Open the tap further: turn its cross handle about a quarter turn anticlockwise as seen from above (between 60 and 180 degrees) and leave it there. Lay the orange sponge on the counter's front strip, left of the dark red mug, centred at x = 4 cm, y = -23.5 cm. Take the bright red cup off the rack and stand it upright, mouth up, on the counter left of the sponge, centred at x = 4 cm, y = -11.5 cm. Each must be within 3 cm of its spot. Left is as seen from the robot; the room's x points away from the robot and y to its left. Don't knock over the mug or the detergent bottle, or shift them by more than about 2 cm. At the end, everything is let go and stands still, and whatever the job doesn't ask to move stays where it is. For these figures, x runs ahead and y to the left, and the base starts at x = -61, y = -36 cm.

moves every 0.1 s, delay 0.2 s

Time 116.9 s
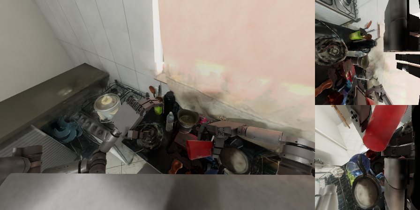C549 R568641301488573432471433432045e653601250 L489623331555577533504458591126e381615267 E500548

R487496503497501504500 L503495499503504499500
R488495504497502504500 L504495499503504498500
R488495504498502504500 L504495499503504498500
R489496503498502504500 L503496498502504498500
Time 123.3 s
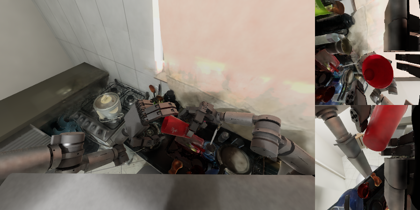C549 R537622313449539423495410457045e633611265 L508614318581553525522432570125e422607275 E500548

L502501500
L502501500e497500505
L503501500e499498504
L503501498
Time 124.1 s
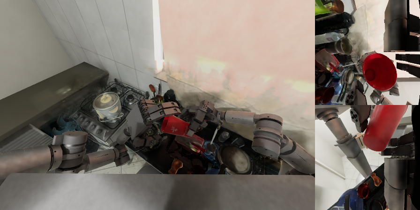C549 R537620313449539423495410457045e633610266 L510613318581553526523432570125e423606275 E500548

L502502499
L502501499
L502501500
L503501499
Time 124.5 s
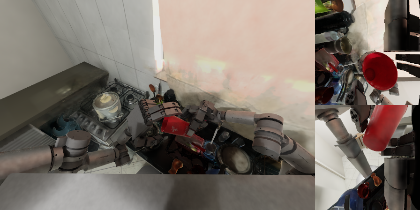C549 R536621312450539423495410457045e632611265 L510614316581553526522432570125e422607274 E500548

L503501499e502497504
L502501500e501496505
L502501500
L501501499501500500468
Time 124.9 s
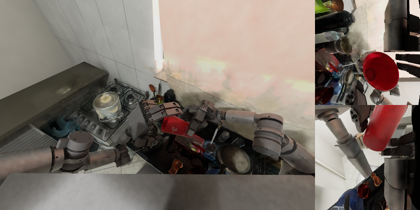C549 R536621312450539423495410457045e632611265 L510614316581553526522432570125e423607274 E500548

L500501500501500499468e499496506
L500501500500500499493e498496506
L502502497
hold
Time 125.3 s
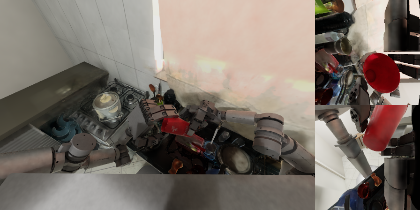C549 R536620312450539423495410457045e632611266 L511614316581552526522432570093e423606275 E500548

hold
hold
L500500499500500500470
L500500499500500500470
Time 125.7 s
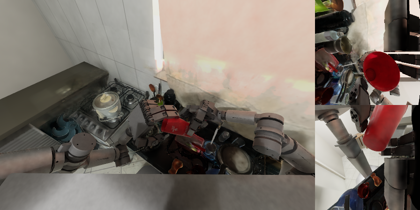C549 R536620312450539423495410457045e632611266 L511614316581552526522432570093e423606276 E500548

L500500500500500500491e504497497
Le505498496
L502500497
hold
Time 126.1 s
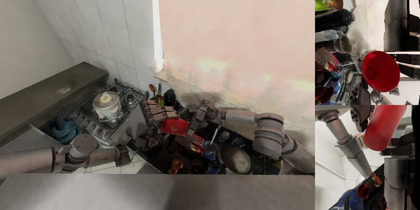C549 R536620312450539423496410457045e632611266 L511614316581552526522431569070e423606276 E500548

hold
hold
hold
hold
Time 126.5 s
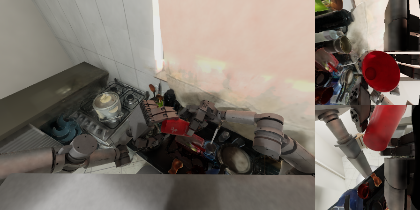C549 R536620312450539423496410457045e632611266 L511614316581552526522431569070e423606276 E500548

hold
hold
R500500500500500500540
R500500500500500500540
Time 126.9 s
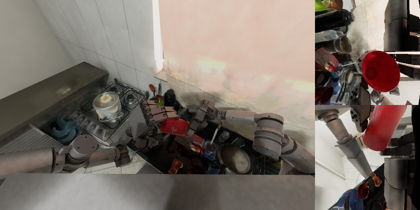C549 R536620312450539423496410457045e632611266 L511614316581552526522432569070e423606276 E500548

R500500500500500500536
R499499500500500500523
R500499500500500500507
hold
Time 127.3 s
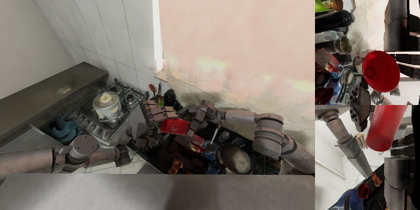C549 R536620312450539423496410457106e632611266 L511614316581552527522431569070e423606276 E500548

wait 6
R503498504 L500500500500500500494
R505495509 L500500500500500500494
R506494511 L500499500500500500495
R507494511 L500499500500500500495
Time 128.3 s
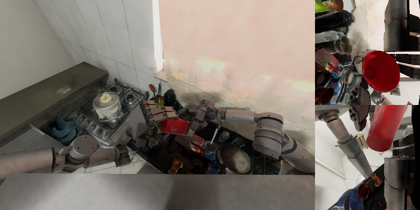C549 R537620313450539423496410457106e633610266 L511615316581552527522431569069e423606276 E500548

R507494511
R507494511 L500500500500500500506
R504496507
R505495507
